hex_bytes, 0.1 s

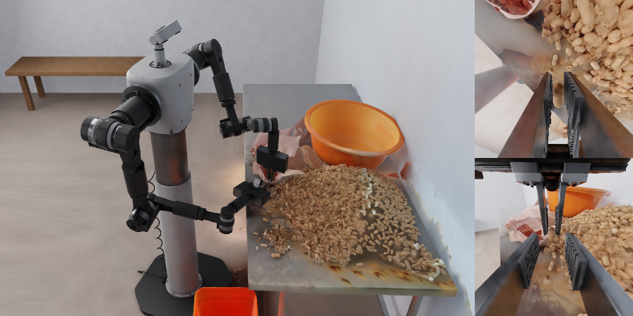R 122 1189 1530, 57 13 81, 82 0 -58, 28. L 153 1188 1578, 0 100 1, 82 1 -57, 13. Camera 1314, 0 56 83, 100 0 0

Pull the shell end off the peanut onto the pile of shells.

80B7FE80A800800800AAD7FA7FD7FF800800800DFC
